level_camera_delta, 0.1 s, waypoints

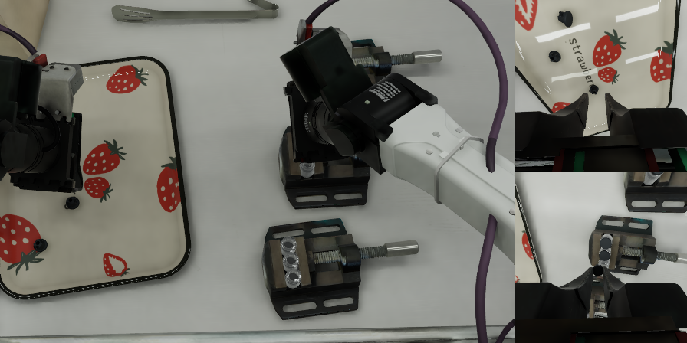R 77 753 333, -18 88 43, 98 12 17, 16. L -250 792 300, 12 93 35, 99 -9 -11, 24. Camera 857, 1 93 37, 100 -2 0

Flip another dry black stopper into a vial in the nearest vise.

R505496501502499488484 L496507496501502509501
